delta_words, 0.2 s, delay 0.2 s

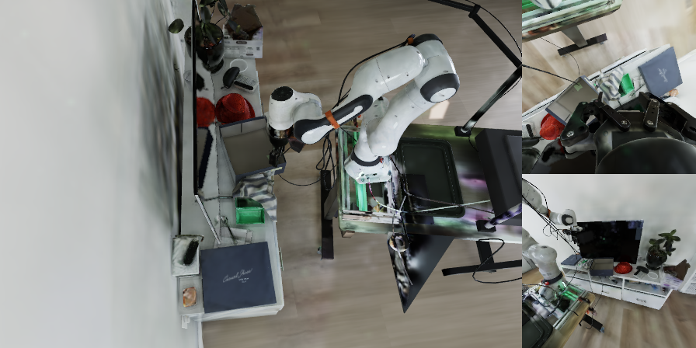R 80 1175 674, 2 99 -15, -38 -13 -92, 81. Camera 1783, 1 89 46, 100 -1 0

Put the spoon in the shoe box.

R left 31 down 48 near 38 tipaway 2 cw 5 tipleft 3 close 8
